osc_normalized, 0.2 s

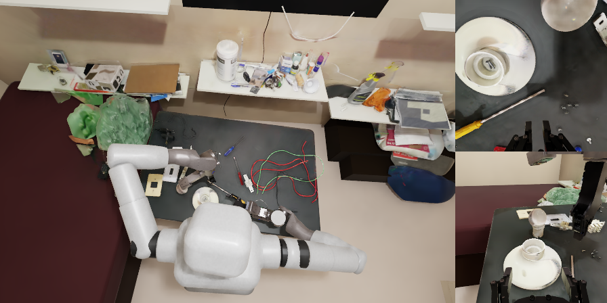R 194 -15 100, 22 95 -21, 97 -23 0, 70. L 317 74 94, 0 0 -100, 83 57 -1, 15. Camera 25 -13 1238, 36 1 -93, 6 -100 2

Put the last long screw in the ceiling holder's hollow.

[0.000, 0.000, 0.000, 0.000, 0.000, 0.000, -1.00, 0.124, -0.021, -0.002, 0.003, -0.008, 0.004, 0.53]
